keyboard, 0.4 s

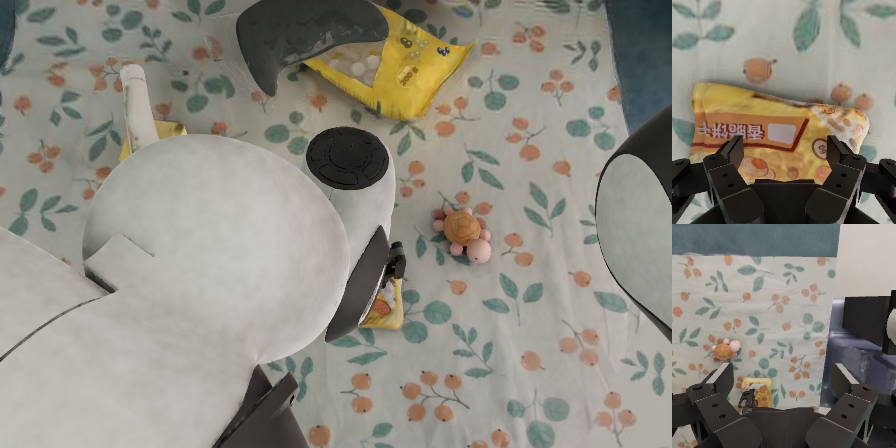R 252 544 239, 0 100 2, 1 2 -100, 85. L 11 844 318, 0 100 2, 98 -1 19, 73. Camera 870, 0 90 43, 100 0 0

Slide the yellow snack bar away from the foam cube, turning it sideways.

L> d1 r2 w2
